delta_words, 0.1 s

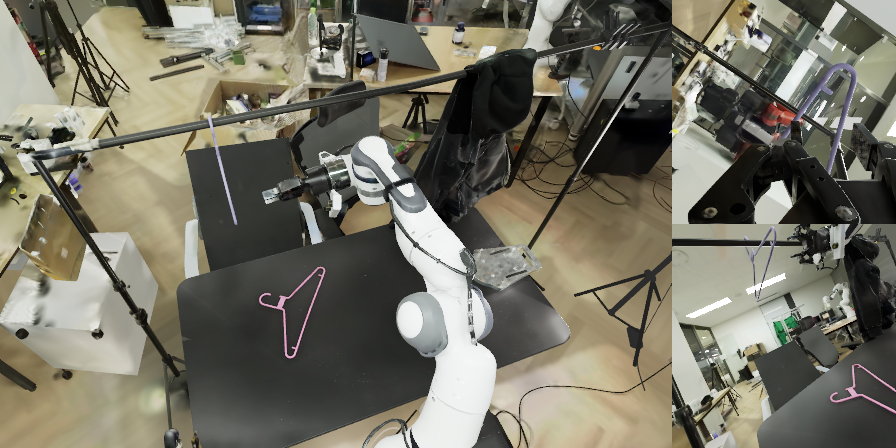R -174 798 783, -94 12 -33, 8 -84 -53, 47. Camera 1380, 1 76 65, 100 -1 0

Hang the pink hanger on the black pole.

R right 4 down 52 away 2 tipaway 12 ccw 1 tipright 7 close 1
